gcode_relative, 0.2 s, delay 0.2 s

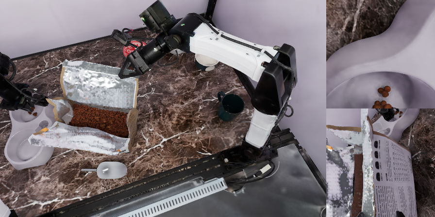R 321 -47 260, -4 85 -52, 65 -38 -66, 31. L 429 333 59, -9 -8 -99, -91 42 5, 17. Camera -72 -34 790, 41 -15 -90, -32 -95 1

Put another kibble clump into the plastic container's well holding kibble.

T2 G91 G1 X0.3 Y1.0 Z-0.4 A0.1 B0.1 C-0.2 S15.1
